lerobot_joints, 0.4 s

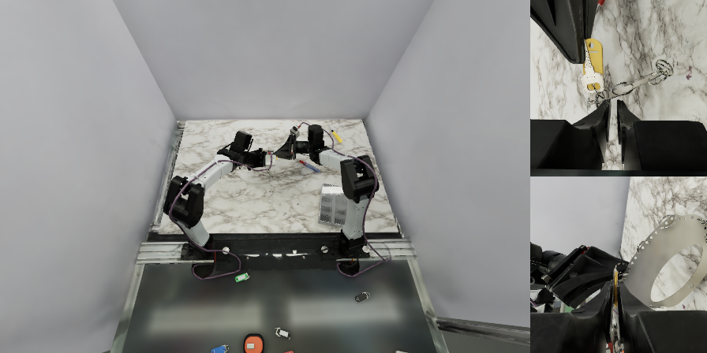R joints 17 116 74 19 -62 60, 403 -11 165, 17 97 -18, 12 -21 -97, 3. L joints -27 97 71 -22 32 60, 370 51 140, 27 -73 -63, -92 0 -40, 6. Camera -169 50 952, 50 -1 -87, -1 -100 0
{"right_j1.pos": 17.0, "right_j2.pos": 116.1, "right_j3.pos": 73.8, "right_j4.pos": 19.4, "right_j5.pos": -61.8, "right_j6.pos": 60.0, "right_grip.pos": 4, "left_j1.pos": -27.4, "left_j2.pos": 96.7, "left_j3.pos": 71.2, "left_j4.pos": -21.7, "left_j5.pos": 32.4, "left_j6.pos": 60.4, "left_grip.pos": 8}

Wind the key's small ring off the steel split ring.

{"right_j1.pos": 17.0, "right_j2.pos": 116.5, "right_j3.pos": 74.1, "right_j4.pos": 18.7, "right_j5.pos": -61.8, "right_j6.pos": 59.7, "right_grip.pos": 0, "left_j1.pos": -26.7, "left_j2.pos": 95.7, "left_j3.pos": 72.0, "left_j4.pos": -22.6, "left_j5.pos": 33.0, "left_j6.pos": 60.1, "left_grip.pos": 7}
